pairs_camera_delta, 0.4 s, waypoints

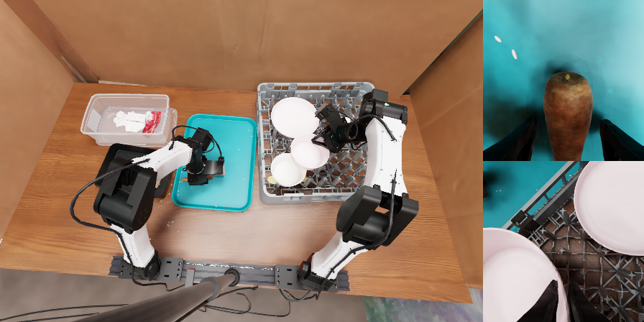R 239 -68 746, -52 9 85, 67 -58 46, 7. L -156 63 899, 2 42 91, 10 90 -42, 51. Camera 872, 1 -40 -92

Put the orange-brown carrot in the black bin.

R: position x=+64 y=+16 z=+21 rotation rx=+1.4 ry=-2.2 rz=-4.0 grip=-7 | L: position x=+0 y=+1 z=+2 rotation rx=+0.0 ry=-0.3 rz=-0.9 grip=-40
